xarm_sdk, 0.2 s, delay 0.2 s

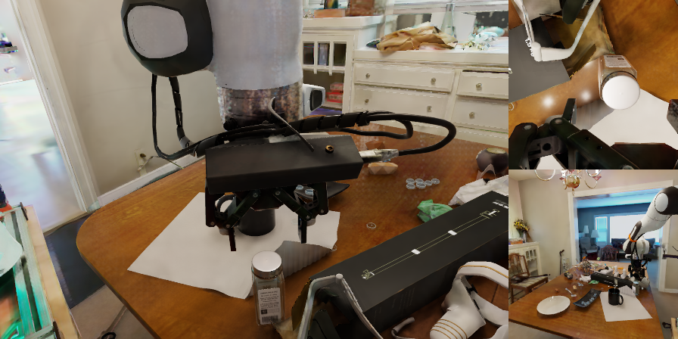R 350 -418 134, 1 0 -100, -84 54 0, 87. Camera 142 -683 420, 52 72 -46, 79 -61 -6
arm.set_servo_cartesian([350.1, -418.2, 134.2, -179.8, 0.2, -122.7])
arm.set_gripper_position(850)

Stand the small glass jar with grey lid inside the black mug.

arm.set_servo_cartesian([347.6, -416.6, 99.1, -180.0, 0.3, -123.1])
